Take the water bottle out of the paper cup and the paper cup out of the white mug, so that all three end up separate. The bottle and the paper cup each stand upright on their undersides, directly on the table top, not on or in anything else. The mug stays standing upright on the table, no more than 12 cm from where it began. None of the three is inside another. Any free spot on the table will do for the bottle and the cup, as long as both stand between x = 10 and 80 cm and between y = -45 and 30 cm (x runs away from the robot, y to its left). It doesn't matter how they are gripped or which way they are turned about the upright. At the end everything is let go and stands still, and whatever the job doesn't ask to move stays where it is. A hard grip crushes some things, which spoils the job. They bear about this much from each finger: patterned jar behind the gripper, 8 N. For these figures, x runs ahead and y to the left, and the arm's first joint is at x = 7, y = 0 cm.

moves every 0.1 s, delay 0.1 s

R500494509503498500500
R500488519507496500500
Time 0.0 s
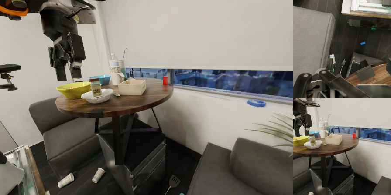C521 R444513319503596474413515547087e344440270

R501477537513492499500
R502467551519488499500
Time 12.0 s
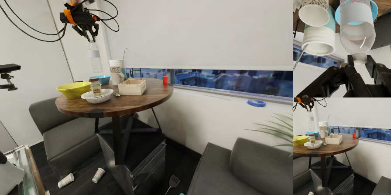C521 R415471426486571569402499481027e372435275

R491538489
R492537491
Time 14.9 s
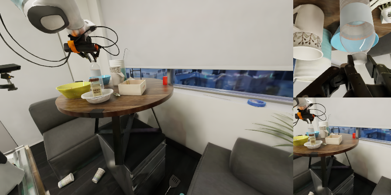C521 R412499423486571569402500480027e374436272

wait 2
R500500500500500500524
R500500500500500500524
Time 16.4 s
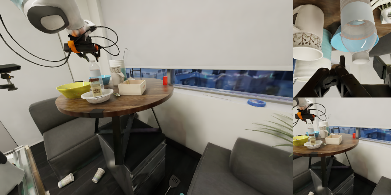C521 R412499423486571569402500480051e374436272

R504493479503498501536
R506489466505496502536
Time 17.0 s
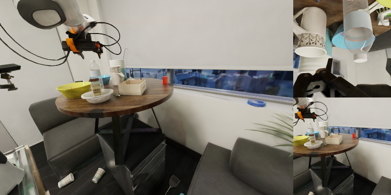C521 R417495412482566573403500476087e375441261

R529505492508493503500
R532511510507493503500
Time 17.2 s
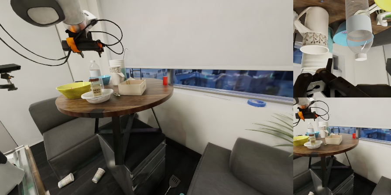C521 R421494407479561576404500473087e376443256

R533513525505494503500
R525509526502496502500
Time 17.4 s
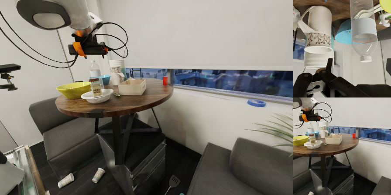C521 R424495406476558578404500471087e380445255

R530510530501497500500
R535511532501497499500
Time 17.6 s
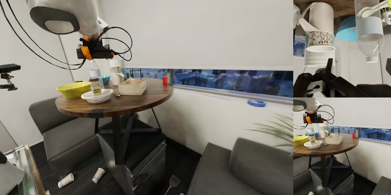C521 R428497410471553580406498467087e387445258

R542513534502497499500
R536512528
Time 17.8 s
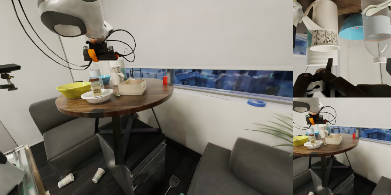C521 R432498413470550581406499466087e392444262

R536512529500497499500
R535510529501496499500
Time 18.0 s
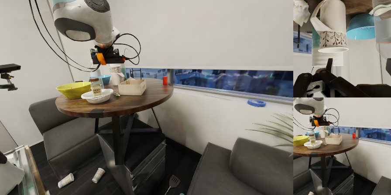C521 R437501417468548582407499464087e397444266

R535509529502496499500
R525509530502496499500
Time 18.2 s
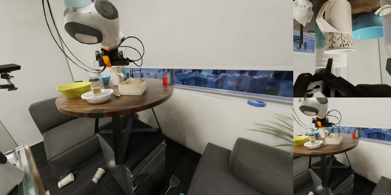C521 R441503420466546582407498463087e401444271

R514507530501497498500
R505504527501497498500
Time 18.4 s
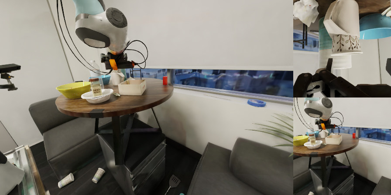C521 R445506424464544582408498461087e405445276

R502502523500498498500
R503500518
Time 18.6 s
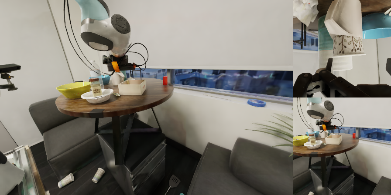C521 R444507428462542582409498459087e408445279

R505499515499500497500
R505498513499501496500
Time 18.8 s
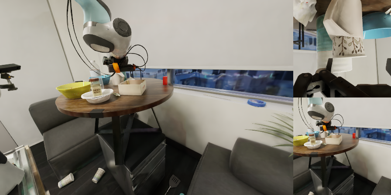C521 R444508429461542582409497458087e410446280

R505498513499501496500
R505498513499502496500
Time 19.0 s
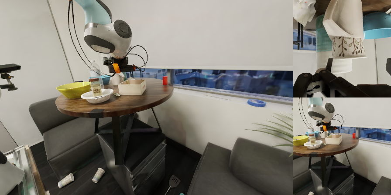C521 R443509431460541582410497457087e411446281

R505499514499502496500
R505498512499502496500
